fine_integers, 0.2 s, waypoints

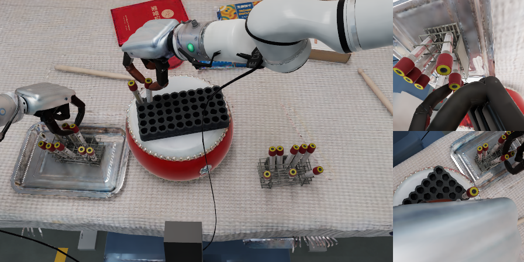R 399 96 210, -31 26 -91, 57 82 4, 13, tips -12 96 117, -29 110 147, -27 73 82, -42 76 72, -57 80 60. L 377 278 75, -30 -47 -83, 93 -34 -14, 15, tips 7 100 117, 28 116 144, 27 80 87, 42 86 73, 58 86 61. Camera -12 -17 722, 51 3 -86, 2 -100 -2
39924,9579,21041,-8125,-26272,-2271,1346,-1214,9629,11683,-2946,10993,14657,-2650,7330,8225,-4201,7568,7242,-5735,8045,5994,37700,27837,7530,22752,16553,-8046,1486,654,9994,11734,2788,11580,14375,2653,7985,8712,4174,8564,7348,5762,8586,6077

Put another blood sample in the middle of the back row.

39924,9579,21041,-8315,-26185,-2211,3489,-1217,9626,11693,-2944,10978,14651,-2650,7330,8224,-4201,7568,7242,-5735,8045,5993,37700,27837,8130,23003,16580,-7440,0,655,9992,11738,2788,11579,14375,2653,7985,8712,4175,8564,7349,5762,8586,6077
